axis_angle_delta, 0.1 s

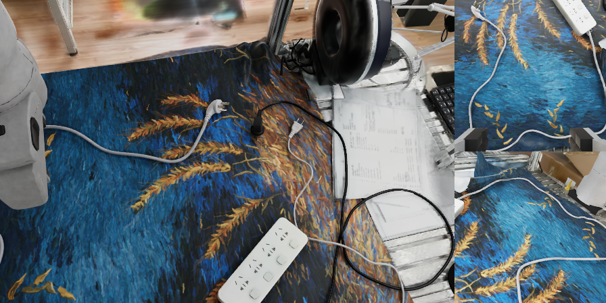R 334 11 334, 0 1 -100, 3 -100 -1, 69. Camera 481 -280 820, 17 43 -88, 97 -23 8

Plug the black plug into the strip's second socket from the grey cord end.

position: 4.5 1.9 -2.0; rotation: -0.17 0.21 0.96 5.9; gripper: 6.4
